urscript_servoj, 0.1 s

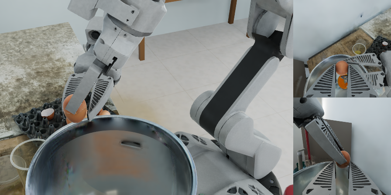R joints -14 -6 -41 -92 30 -30 0, 702 242 368, 69 72 -10, 72 -69 -1, 40. L joints -80 47 126 -81 -82 52 -28, 704 249 400, 49 -22 -84, -66 -72 -19, 36. Base. Camera 886 755 805, -44 -66 -61, -83 55 0
servoj([-0.2524, -0.1045, -0.7125, -1.6094, 0.5199, -0.5302, 0.0034]) # right
rq_move(169) # right
servoj([-1.4038, 0.8213, 2.2049, -1.4168, -1.4331, 0.9131, -0.4862]) # left
rq_move(179) # left
set_base([0.000, 0.000, 0.0000])

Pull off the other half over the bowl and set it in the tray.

rq_move(180) # right
rq_move(185) # left
set_base([0.000, 0.000, -0.0002])
